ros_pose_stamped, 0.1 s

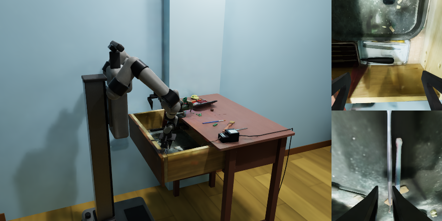R 296 -43 -162, 12 19 -98, -82 57 0, 17. L 309 179 43, 2 0 -100, -100 2 -2, 89. Camera -359 -1634 722, 35 87 -34, 93 -37 0
right_pose: {position: {x: 0.2955, y: -0.0426, z: -0.1615}, orientation: {x: -0.462, y: 0.880, z: 0.054, w: 0.098}}
right_gripper: {position: 0.0173}
left_pose: {position: {x: 0.3092, y: 0.1790, z: 0.0428}, orientation: {x: -0.701, y: 0.713, z: -0.006, w: 0.009}}
left_gripper: {position: 0.0889}

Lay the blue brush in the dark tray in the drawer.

right_pose: {position: {x: 0.3320, y: -0.0606, z: -0.1088}, orientation: {x: -0.431, y: 0.897, z: 0.039, w: 0.085}}
right_gripper: {position: 0.0184}
